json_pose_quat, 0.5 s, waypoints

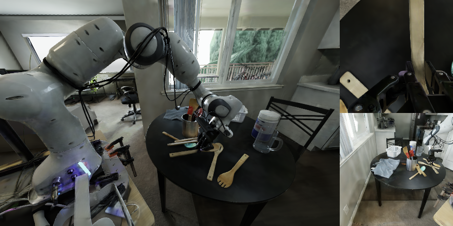R 511 -243 83, -42 26 -87, 52 85 1, 22. Camera 72 -497 579, 59 67 -46, 74 -67 -3
{"arm": {"position": [0.511, -0.243, 0.083], "rotation": [0.245, -0.260, -0.931, -0.071], "gripper": 0.022}}

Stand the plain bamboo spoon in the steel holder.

{"arm": {"position": [0.496, -0.237, 0.108], "rotation": [0.253, -0.259, -0.930, -0.067], "gripper": 0.000}}
